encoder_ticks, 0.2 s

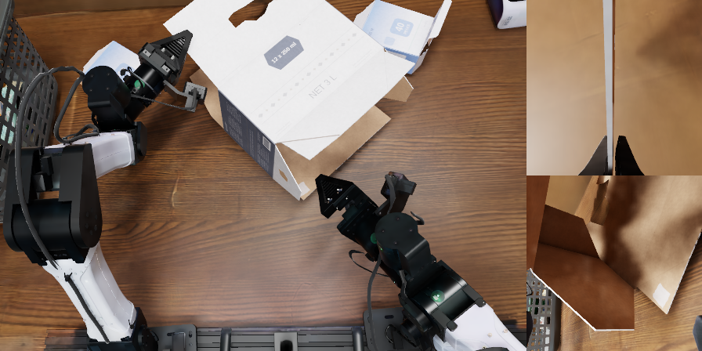R joints 32 29 6 -2 2 70, 228 -121 124, 80 44 -40, -17 -48 -86, 100. L joints -2 120 60 63 40 109, 526 122 199, 74 -67 5, 28 23 -93, 2. Camera 9 -30 870, 33 4 -94, -7 -99 -7
2408,2379,2114,2026,2075,2842,100,2027,3409,2736,2760,2507,3286,2

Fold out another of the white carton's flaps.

2388,2423,2171,2051,2209,2886,100,2024,3409,2732,2767,2504,3287,0
